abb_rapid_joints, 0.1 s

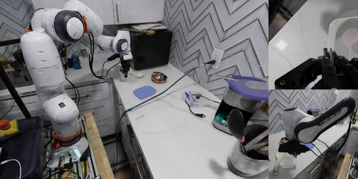R joints 19 3 15 -123 -2 128 86, 461 311 63, 0 2 -100, 78 62 1, 7. Camera 114 -558 577, 36 74 -57, 90 -44 -1
MoveAbsJ [18.8,3.5,15.2,-122.6,-1.6,127.7,86.0], vmax, fine, tool0;
g_MoveTo 7.3;

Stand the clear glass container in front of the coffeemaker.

MoveAbsJ [18.9,3.4,15.2,-123.1,-2.4,127.5,86.7], vmax, fine, tool0;
g_MoveTo 0.0;
